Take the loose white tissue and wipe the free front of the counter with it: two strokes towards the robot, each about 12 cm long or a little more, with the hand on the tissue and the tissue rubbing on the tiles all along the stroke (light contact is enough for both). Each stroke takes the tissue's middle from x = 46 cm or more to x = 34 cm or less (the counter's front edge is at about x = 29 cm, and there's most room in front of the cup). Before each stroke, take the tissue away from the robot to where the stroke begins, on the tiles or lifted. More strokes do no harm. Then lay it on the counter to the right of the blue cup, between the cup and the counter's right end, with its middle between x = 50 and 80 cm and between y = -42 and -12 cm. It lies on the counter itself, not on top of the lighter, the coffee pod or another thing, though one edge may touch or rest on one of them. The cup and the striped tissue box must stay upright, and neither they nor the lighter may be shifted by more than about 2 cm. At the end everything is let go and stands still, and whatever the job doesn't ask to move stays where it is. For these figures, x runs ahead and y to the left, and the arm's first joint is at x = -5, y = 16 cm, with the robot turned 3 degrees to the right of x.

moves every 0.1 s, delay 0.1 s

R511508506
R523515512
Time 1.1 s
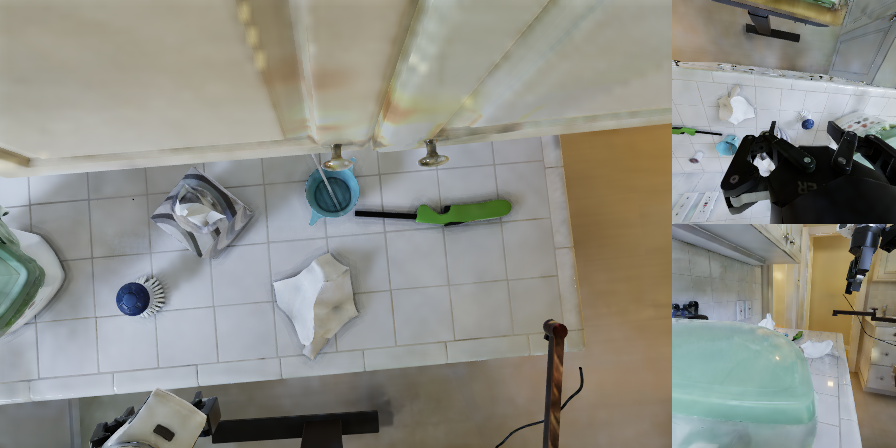C586 R444697203489599512402491480088e475612078

R533522518501500499500
R541526522
R543528523502498498500
R541528523502498498500
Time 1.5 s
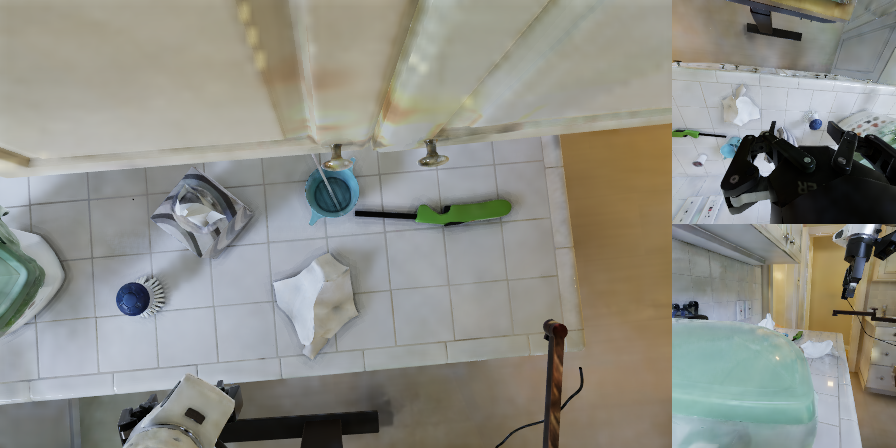C586 R451702207488599512402491482088e475611081

R541528523502498498500
R540528523502498498500
R540528523502498497500
R540529523502498497500
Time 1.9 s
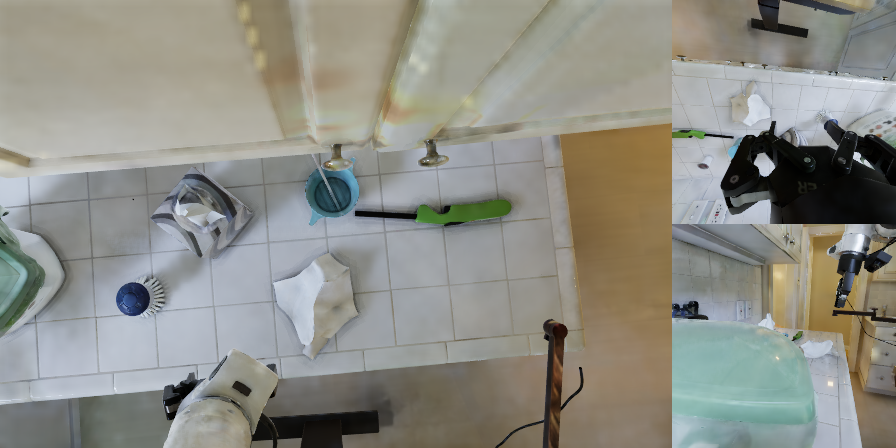C586 R462710213489598513402491482088e474609089

R540529523502498497500
R539529523502497497500
R539529523502497497500
R540530524502497497500
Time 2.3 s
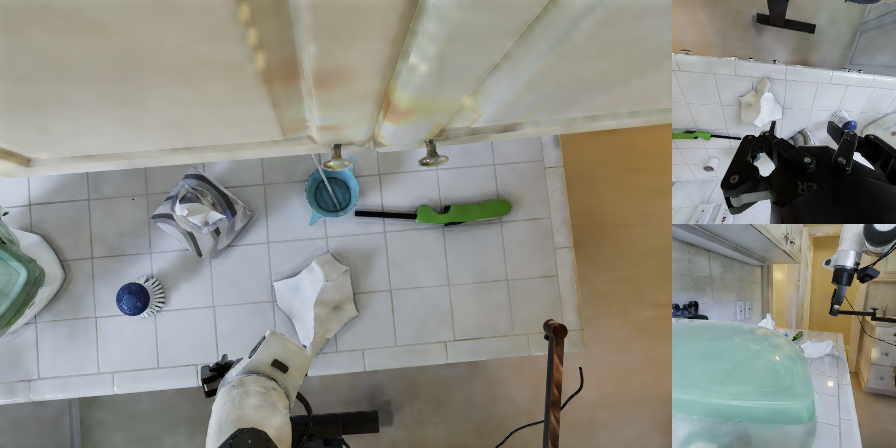C586 R471718217490598515402492481088e474607096

R539529525502498497500
R538531527502498497500
R536532527502498498500
R532532526502498498500
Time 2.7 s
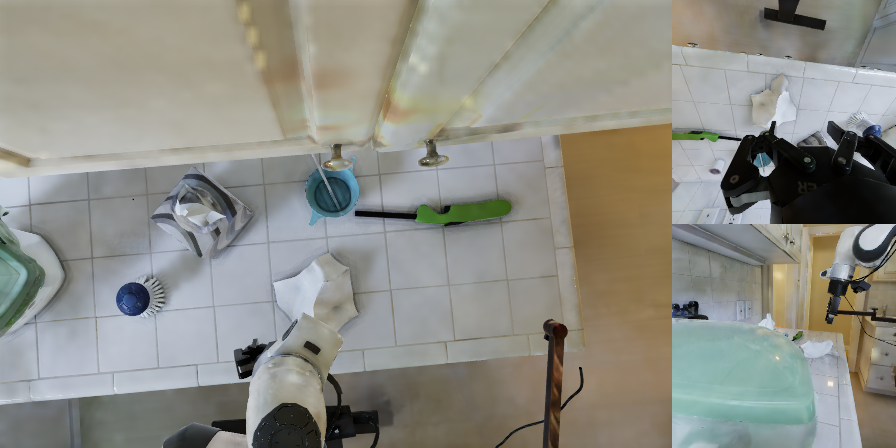C586 R483728223492598516402495480088e474606108

R525524522
R519522520502498498500
R513519518503498499500
R511518516503499499500
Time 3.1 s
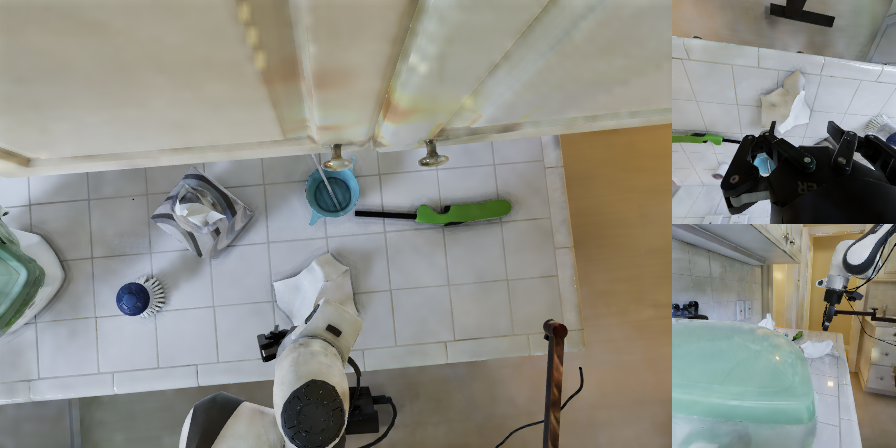C586 R490736227494598517402497480088e474607118

R509516514
R508513513
R507510512
R506509512502498499500
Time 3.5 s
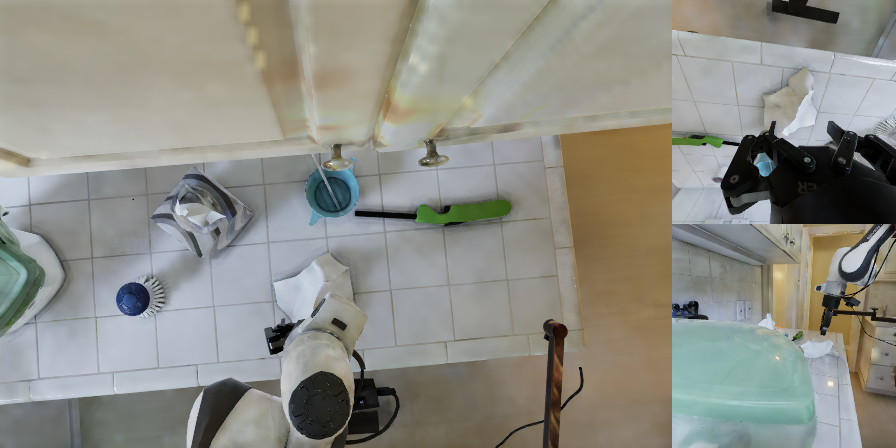C586 R491741229494598518402498480088e474607124

R506508512503498499500
R506508511503498499500
R505507510
R504505509
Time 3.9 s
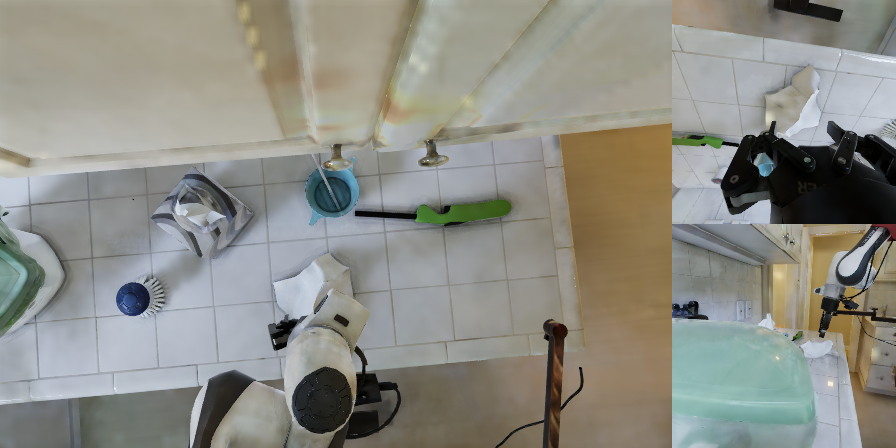C586 R493744230495598519402499479088e473608127

R503502508
R503500508
R503499507
R502498507
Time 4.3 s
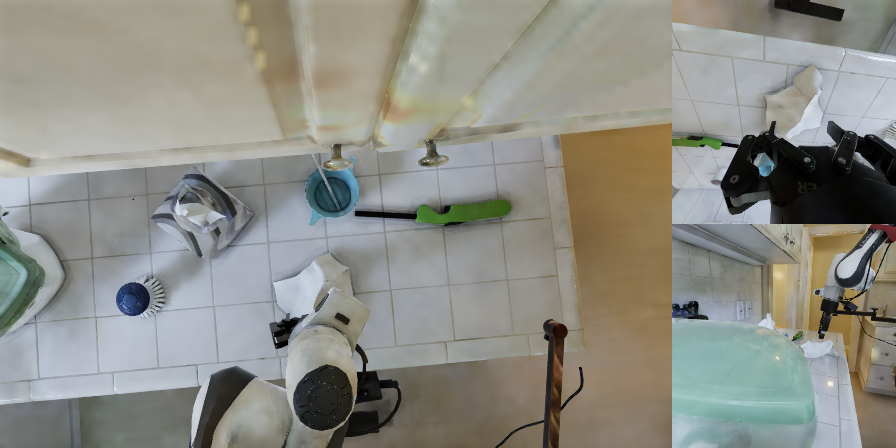C586 R493745231495598519402499479088e473609129

R502498507
R502499506
R501500504
R501500502
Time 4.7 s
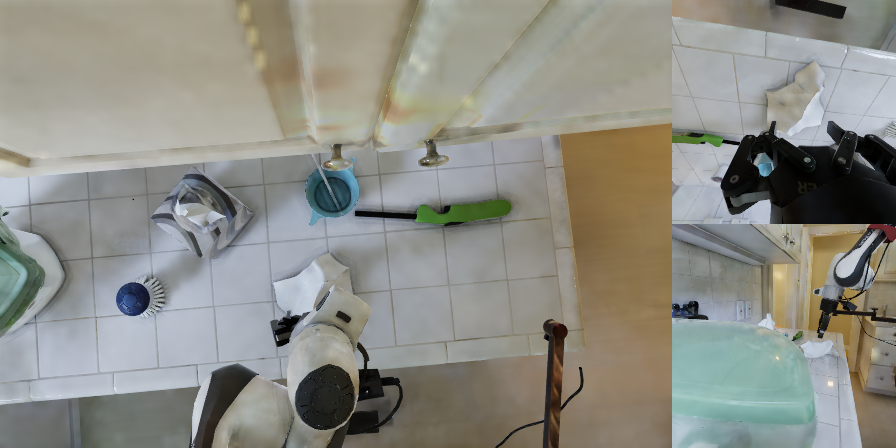C586 R494744232495598520402499478088e473609129

hold
hold
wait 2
R499510502
R498518504
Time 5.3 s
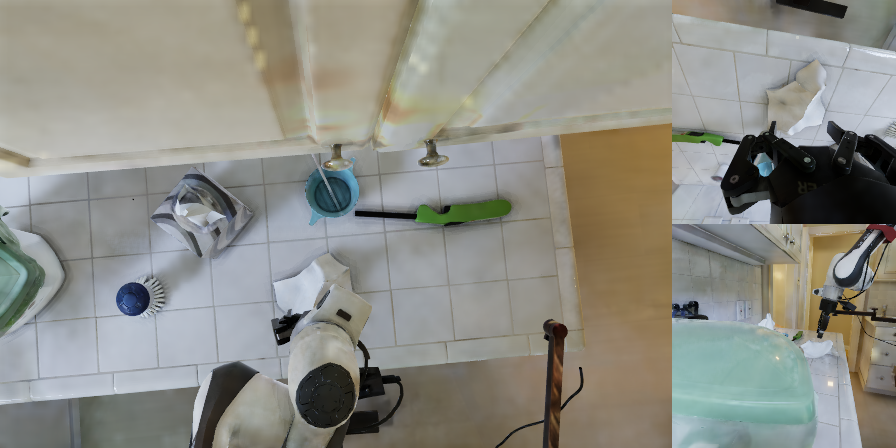C586 R494745233495598520402500478088e473609131

R498524506
R499523506
R499520506
R498517506
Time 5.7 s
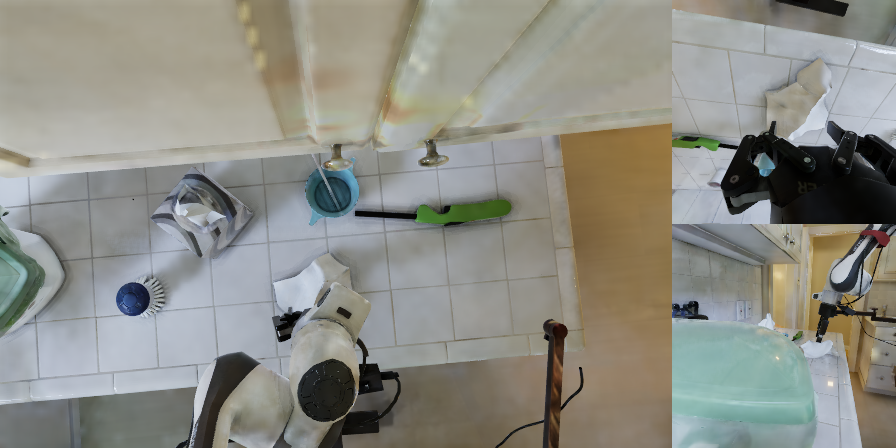C586 R494749233495598521402499478088e472610134

R497514506
R497512505
R497511504
R498508503
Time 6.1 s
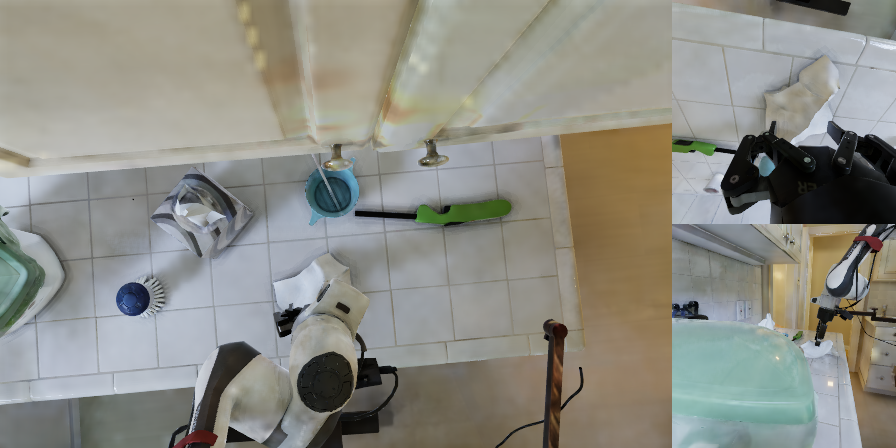C586 R494754234495598520402500478088e471612139

R498508503
R498508503
R498506503500501500460
R499504502500501500460
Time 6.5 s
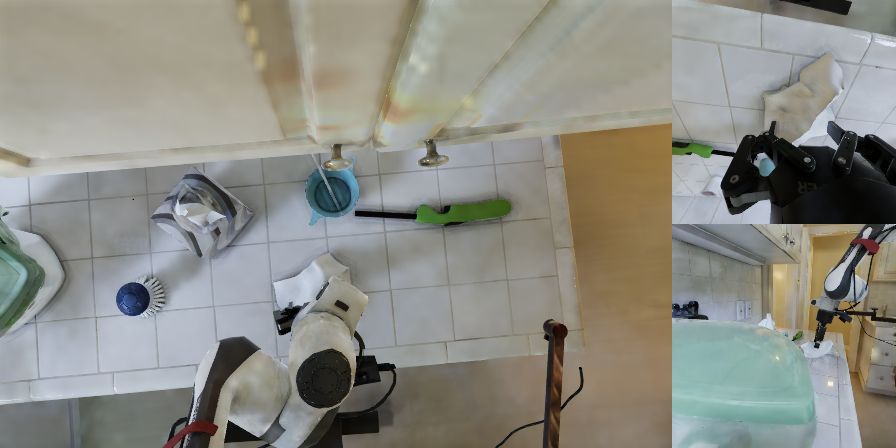C586 R493756235495598520402500478088e470613142

R499502502500501501460
R498501502500501501460
R498501501500500501460
R498501501500500501460
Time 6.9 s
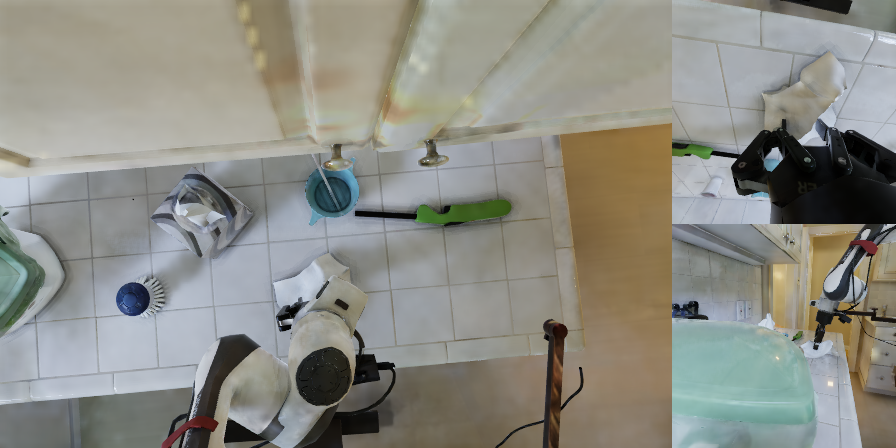C586 R493757236496598520402500479050e470613143

R499501500500500500460
R500500500500500500465
R500500500500500500466
R500500500500500500466
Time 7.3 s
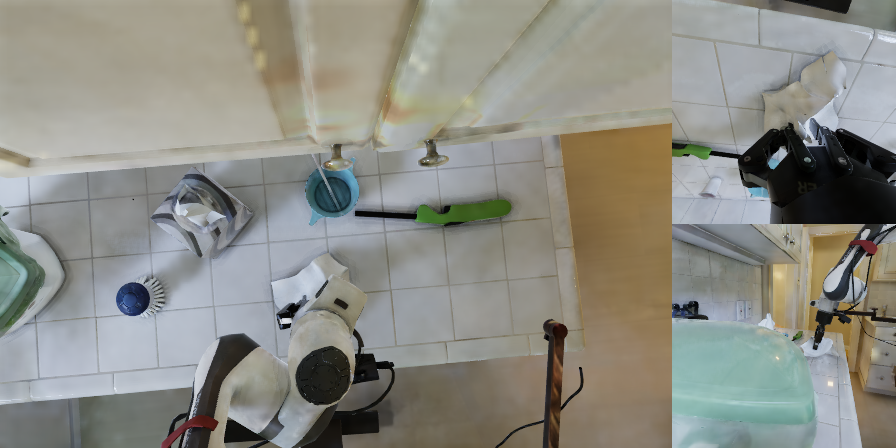C586 R493757236495598520402499479035e470613143

R500500500500500500466
hold
R501500499
R501500499
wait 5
R492491507
R483481515
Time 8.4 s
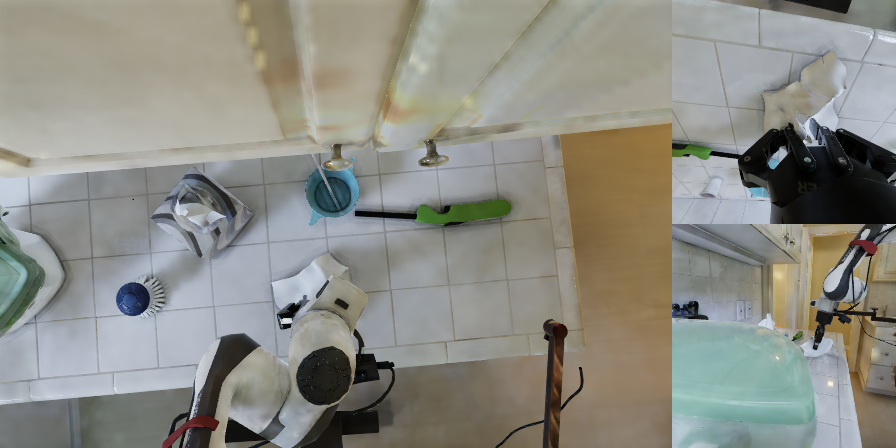C586 R493757236495598520402499479035e470613143

R472482524
R465485527
R468490521
R474500517498502501490
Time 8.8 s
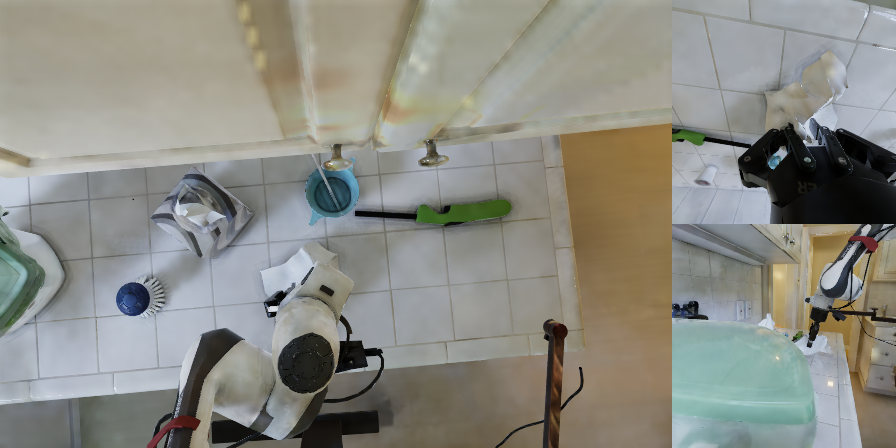C586 R487753243495597522403500477035e469614143

R481508513497502500490
R485512511497502500490
R486513510497502500490
R487511510498502500490
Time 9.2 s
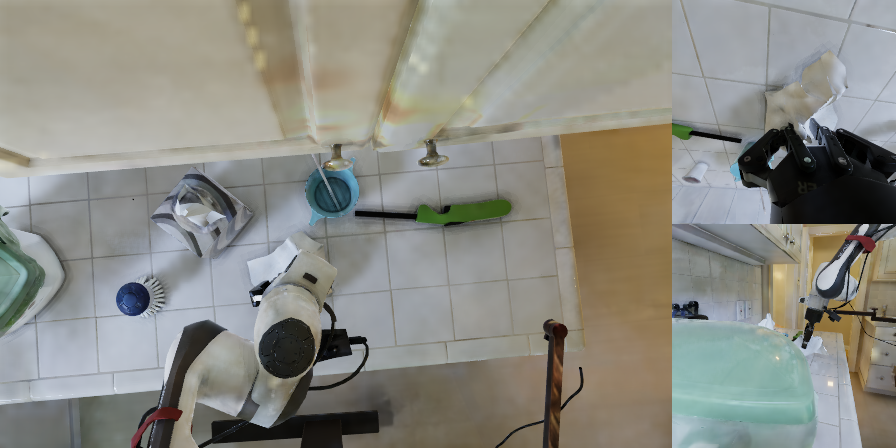C586 R482754246495597522403500477035e467615145

R489508509
R492507507
R494508505
R495509504499503501490
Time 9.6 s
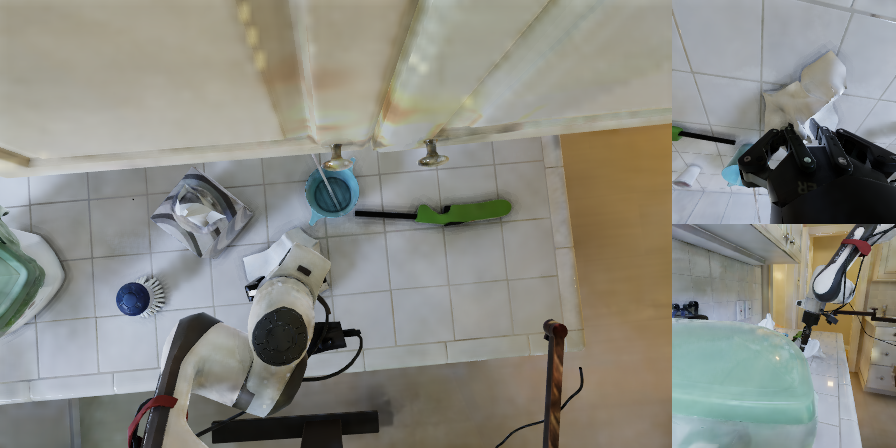C586 R480757248495598521403500476035e466617149

R496510503499503501490
R496509502
R497508502
R497506502
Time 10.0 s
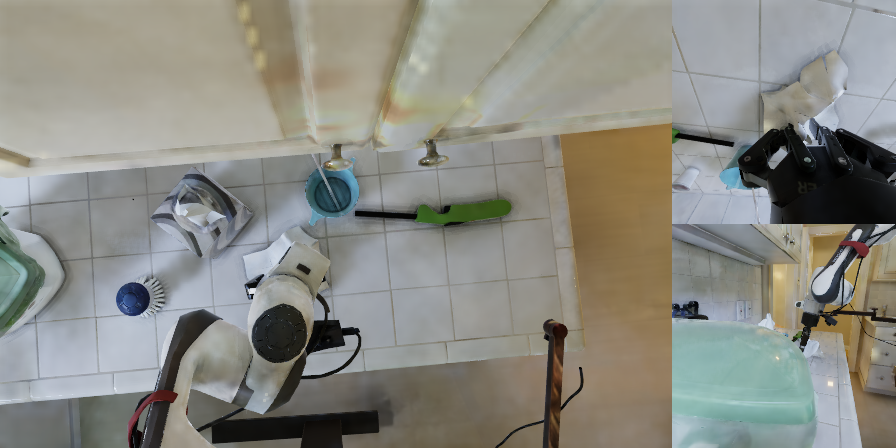C586 R479758248495598520403500477034e466617150

R497506501
R497505501
R497505501
R497505501
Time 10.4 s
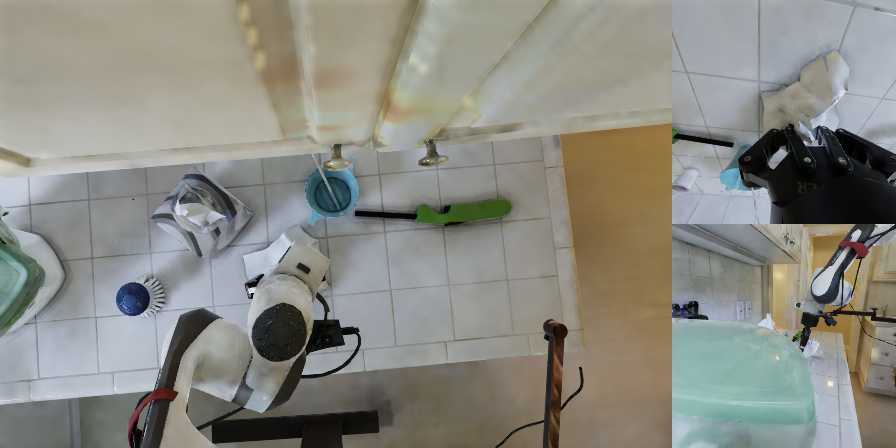C586 R479759249495598520403500478034e466617151

R498504500
R498504500
R498503499
R499503499
R499503494500500500490
R498503488500498500490
R500503474
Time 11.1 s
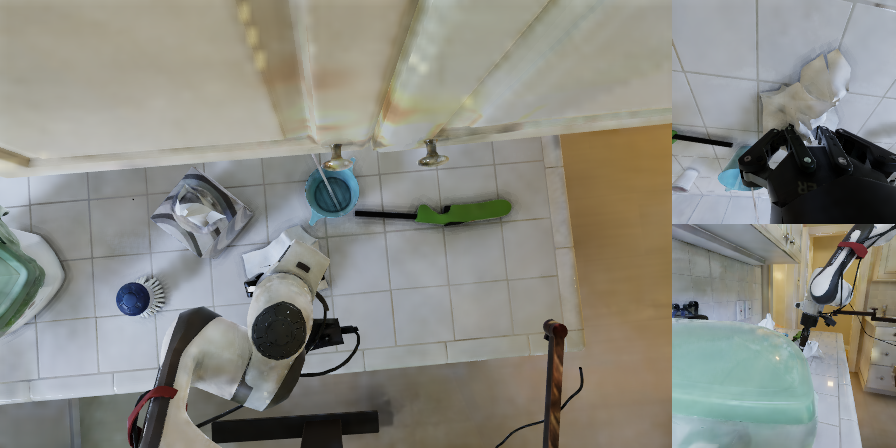C586 R479759249495598520402499478034e466618151

R502503459
R504502445
R506502433498498500490
R506502431497498500490
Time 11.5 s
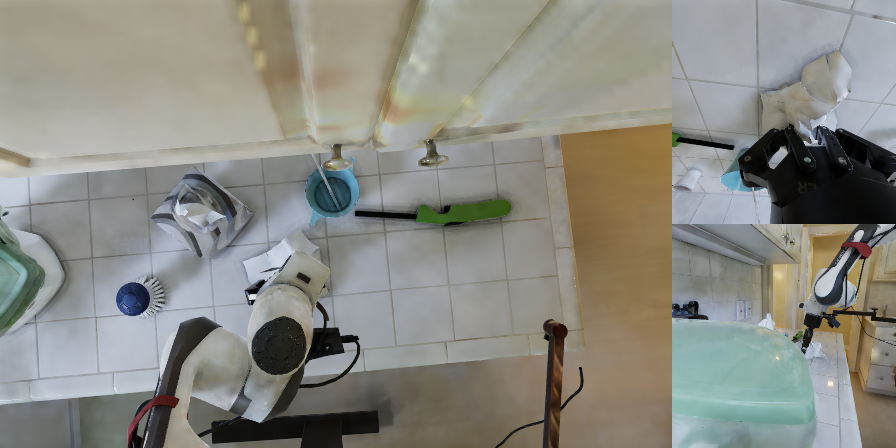C586 R479759246495597522402500478033e466617149

R505501429497498500490
R504501428498497501490
R503500432498497501490
R503500432498497501490
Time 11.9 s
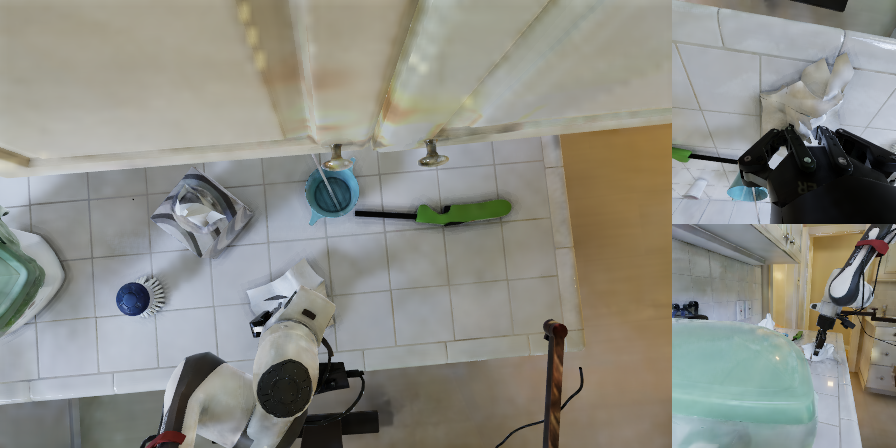C586 R482760231496598521402500478033e468613141

R503500431
R502499438
R501499443
R500499449
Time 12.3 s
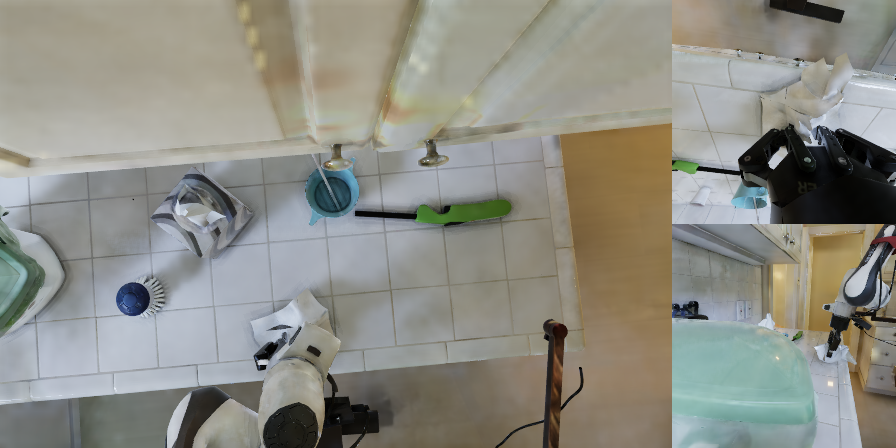C586 R483760219496598521403500478033e470610133

R499490462
R498482473
R496478496
R492476515
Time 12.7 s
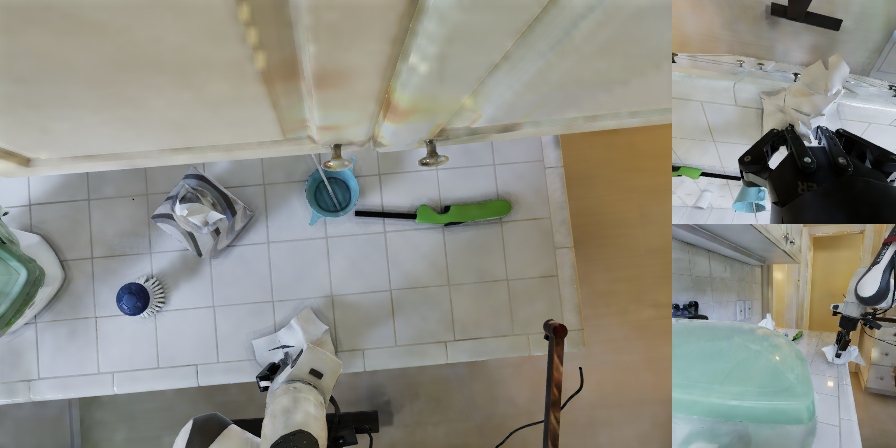C586 R485759210496598520403501476033e471608127

R490478524
R490483534
R491489540
R493495544
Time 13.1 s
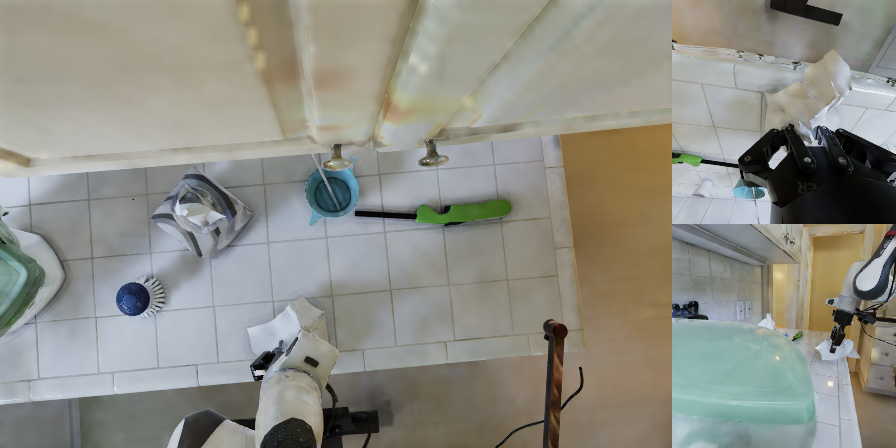C586 R482754217495598522403500476033e471608126

R495499535
R495501537
R494501539
R493500545
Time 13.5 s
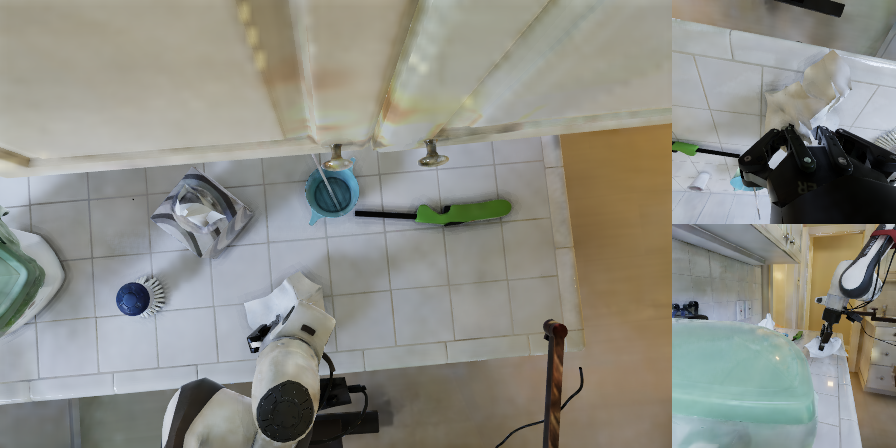C586 R481753229494597522403500476033e470610133

R494499536
R494501538
R494502539
R494502536
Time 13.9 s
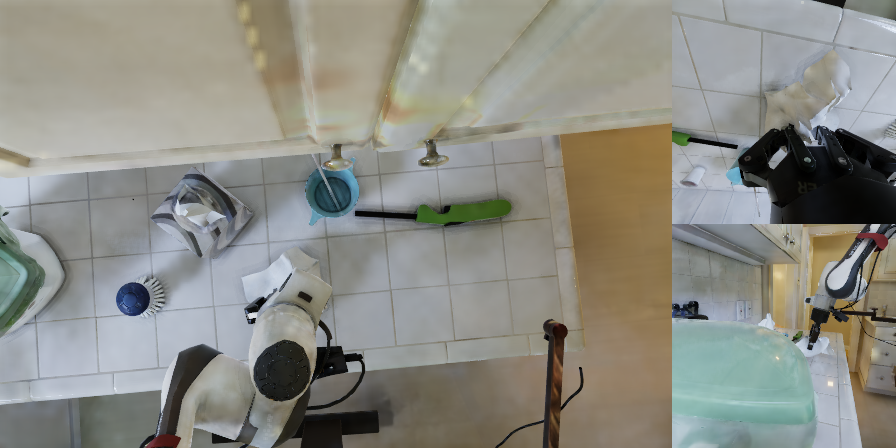C586 R480754240494597522403499476033e470613141

R495507532
R496512526
R497515515
R498516507
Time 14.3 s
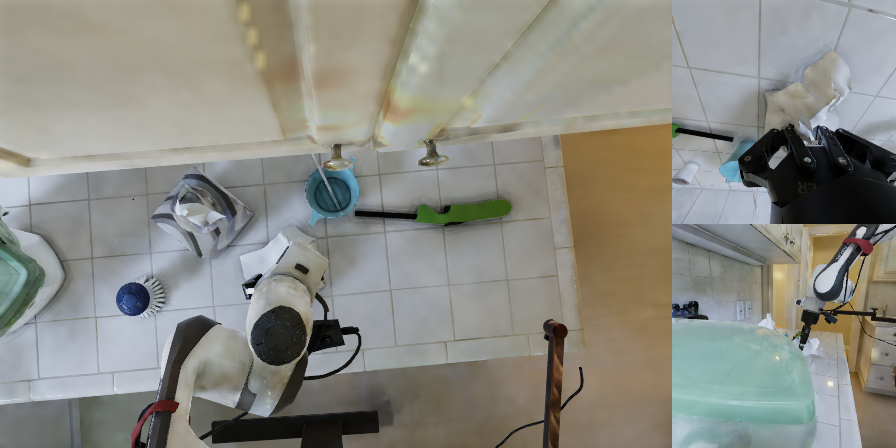C586 R478757249494598521403499476033e469616149

R500509493
R503502483
R505500468
R506500454
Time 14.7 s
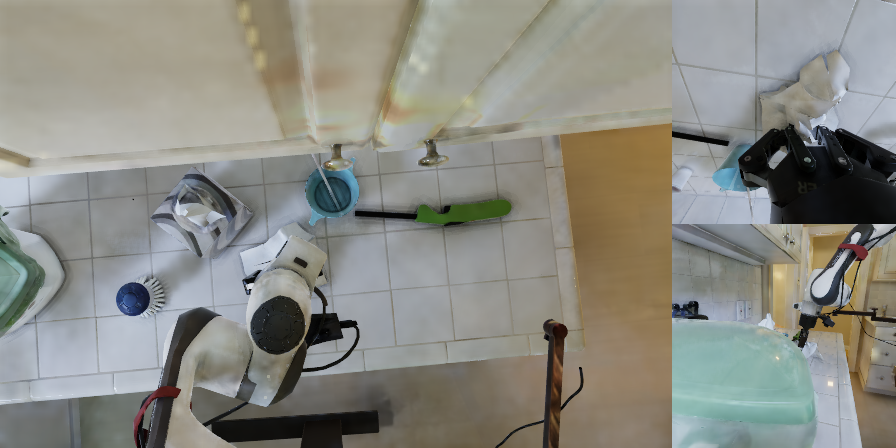C586 R478760250494598520403499476033e469618152

R507500440
R507500431
R506500431
R505500429
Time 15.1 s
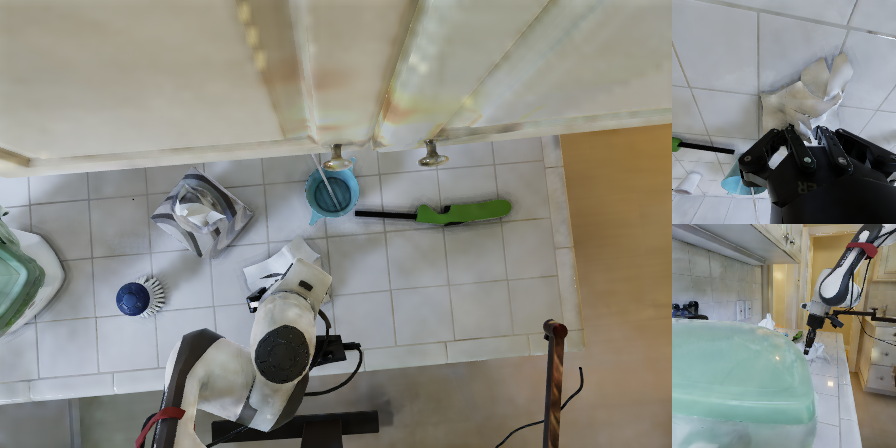C586 R480760241495597522403500478033e470615147

R505500429
R505500433
R504500436
R503500442
